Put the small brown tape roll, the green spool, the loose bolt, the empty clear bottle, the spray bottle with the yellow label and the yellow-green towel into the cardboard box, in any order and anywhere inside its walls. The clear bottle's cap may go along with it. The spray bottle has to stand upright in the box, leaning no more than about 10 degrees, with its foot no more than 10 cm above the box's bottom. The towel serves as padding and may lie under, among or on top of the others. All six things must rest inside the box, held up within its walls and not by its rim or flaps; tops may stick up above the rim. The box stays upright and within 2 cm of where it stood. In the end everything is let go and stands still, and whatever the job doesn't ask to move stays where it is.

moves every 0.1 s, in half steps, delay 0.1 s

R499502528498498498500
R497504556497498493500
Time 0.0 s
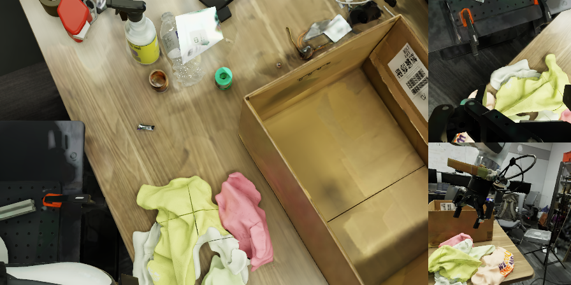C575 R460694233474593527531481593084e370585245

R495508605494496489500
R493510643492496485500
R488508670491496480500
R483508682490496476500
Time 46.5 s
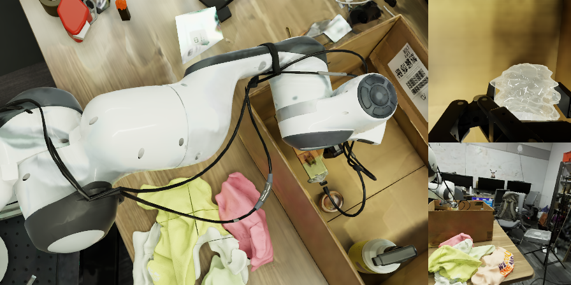C575 R552751322489599512452485586065e450647281

R522542512509498495490
R520534511509498497490
R518526511507498497490
R517520509507498497490
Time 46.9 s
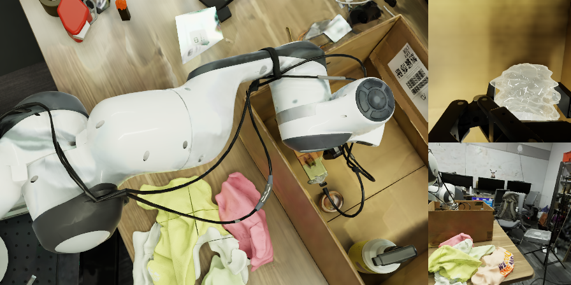C575 R553755322490599512452485586065e451650281

R517520509507498497490
R515522508507498497490
R513520506506498499490
R511516506
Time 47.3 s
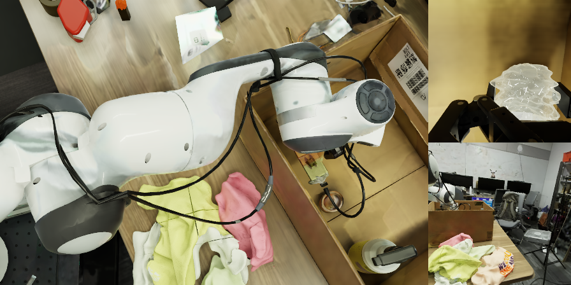C575 R554756323490599514451483586065e451652280

R510506504
R505500505
R501494504
R498494502
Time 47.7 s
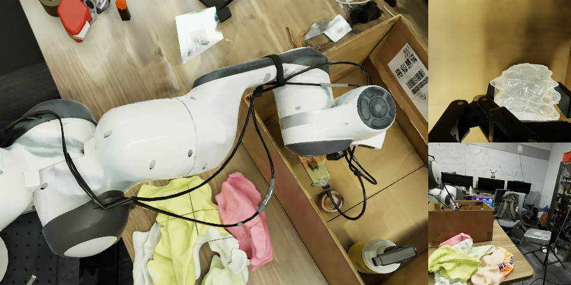C575 R556758323491598515451482585065e452655280

R494496499
R492498497
R492498497
R492498497
R492498497
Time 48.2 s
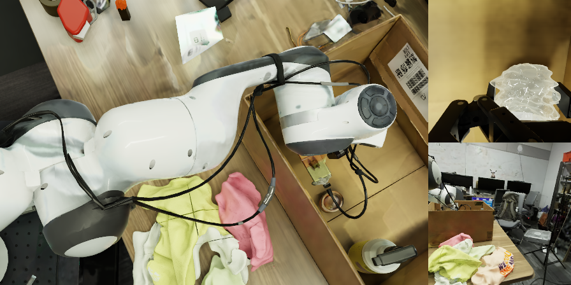C575 R556757324491598516450482585065e452655280

R494498497
R494498497
R496498497
R496498497
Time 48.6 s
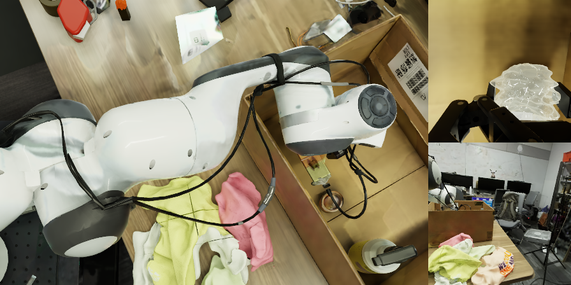C575 R556758324491598515450482585065e452655280

R496498497498500500519
R498498498498500500519
R498498498498500500519
R498498498498500500514
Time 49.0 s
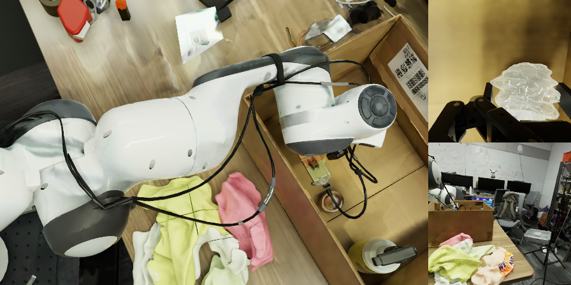C575 R556758324491598515450482585074e452655280

R498498498498500500505
R496498497
R496498499
hold
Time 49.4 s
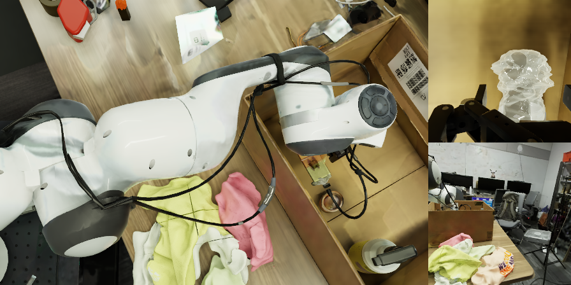C575 R556757323491598515450482585084e452655280

hold
hold
hold
hold
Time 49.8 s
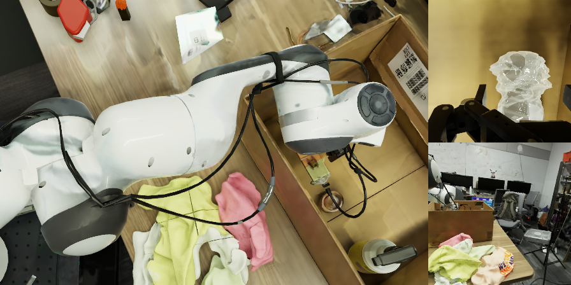C575 R555757323490598515450482585084e452654280

R502472498
R502444498
R502396500
R496360499
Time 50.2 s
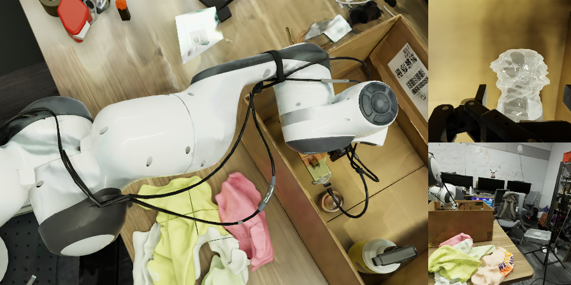C575 R556753323491598515450483585084e451652280

R492330499
R487318496
R485316493
R483322493
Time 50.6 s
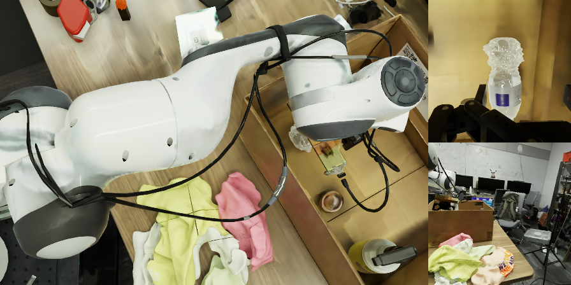C575 R556728324492598516450482585084e448640279

R464336508496506501500
R449346526494510501500
R414388555492524501500
R382424576488538502500
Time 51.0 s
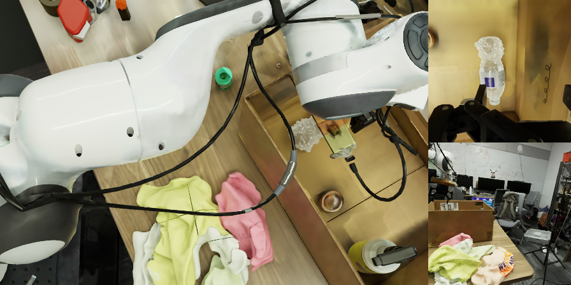C575 R552701327492598517453481586084e442627278

R356468590486548502500
R346494597486550500500
R347530591486554498500
R355552584488556496500
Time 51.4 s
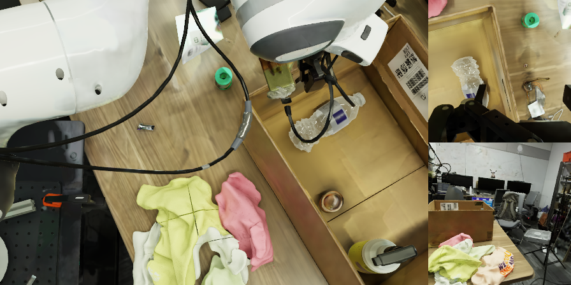C575 R535694340493599513471485595084e430614283

R378592567488560496500
R400622555487562496500
R434650534487558494500
R464666522489556494500e507534542
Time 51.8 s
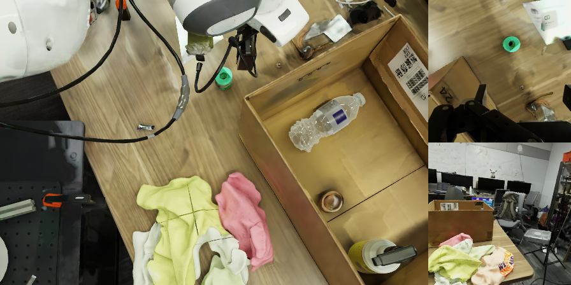C575 R513704354495599509501491600084e418606287

R487676516489552492500e524554551
R501682518489550492500
R506674523491546492500
R507664532493542495500
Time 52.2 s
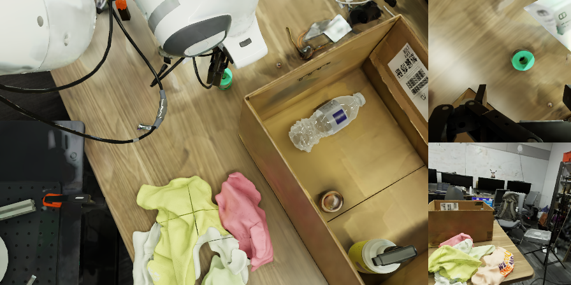C575 R504733354497600503531498595084e418611294

R510632536495534495500
R514604539499528496500
R522562540501518494500
R526532541503510494500
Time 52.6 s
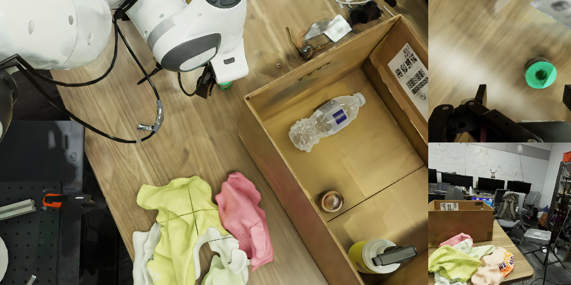C575 R502752354498600498547503588084e421619300

R528514539505504497500
R528506537505502497500
R527508535
R523508530
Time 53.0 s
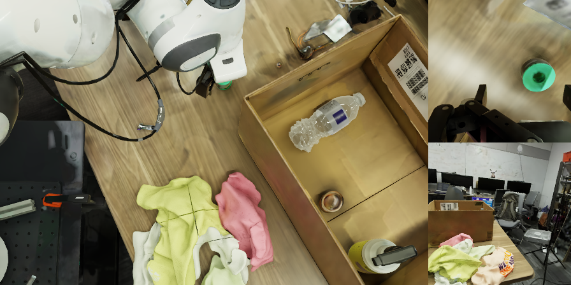C575 R502754355499600498549502587084e422622302

R519506523
R515500519
R510496512
R503492505
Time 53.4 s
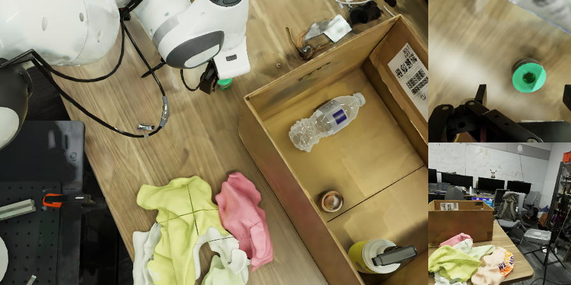C575 R504756358500600499550501587084e423625303

R500494500
R497494495
R495496495
R495496495
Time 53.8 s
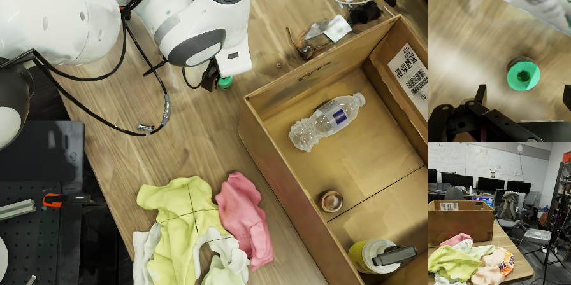C575 R506756359500600500550500587084e423625304

R493496495
R494496497
R494496497
R494496499
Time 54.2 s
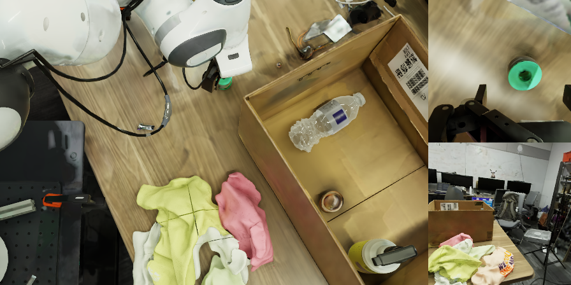C575 R505756359500600499550501587084e423626304

R494496499
R496496499
R496518499
R494542499
R496566499
R500588498
R506584501
R513572506
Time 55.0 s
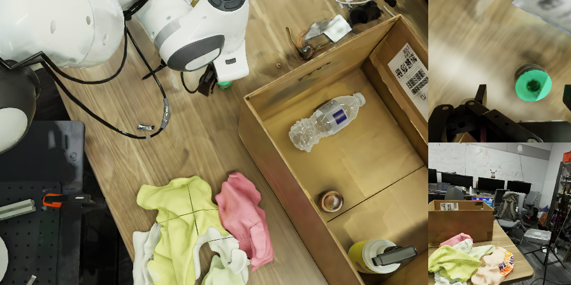C575 R503760358497600499550502586084e424627304

R518552511503498494500
R520536513503498494500
R522524516505498495500
R520520513505498495500
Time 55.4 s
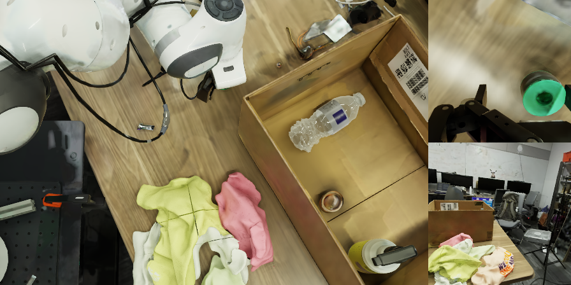C575 R502768357497600498550503586084e425631305

R520518513503498494500
R518518511503498494500
R518518511503498494500
R518520511503498494500
